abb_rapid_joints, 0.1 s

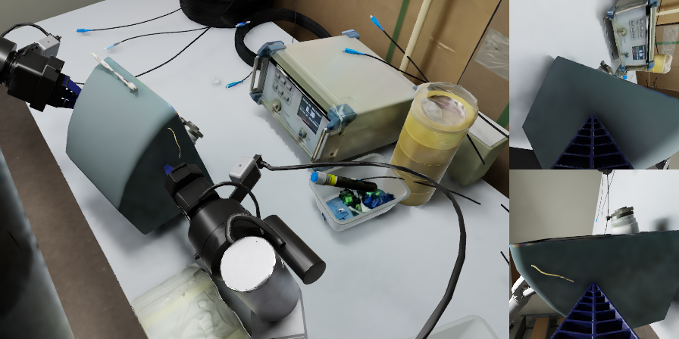R joints -27 -28 51 -101 -99 33 -85, 253 169 194, 8 98 -19, 20 -20 -96, 0. L joints 62 59 27 -115 -36 -39 -78, 211 383 194, 70 -43 -58, 45 -36 81, 0. Camera 126 -262 718, 36 52 -78, 82 -57 0
T_ROB_R: MoveAbsJ [-27.4,-27.8,50.6,-100.8,-99.5,32.7,-85.1], vmax, fine, tool0;
T_ROB_R: g_MoveTo 0.0;
T_ROB_L: MoveAbsJ [61.8,58.9,26.6,-114.8,-36.4,-39.0,-77.7], vmax, fine, tool0;
T_ROB_L: g_MoveTo 0.0;

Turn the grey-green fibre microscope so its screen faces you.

T_ROB_R: MoveAbsJ [-28.6,-26.1,49.6,-100.7,-101.9,33.9,-85.7], vmax, fine, tool0;
T_ROB_L: MoveAbsJ [64.2,55.5,25.3,-122.2,-35.4,-37.7,-78.4], vmax, fine, tool0;
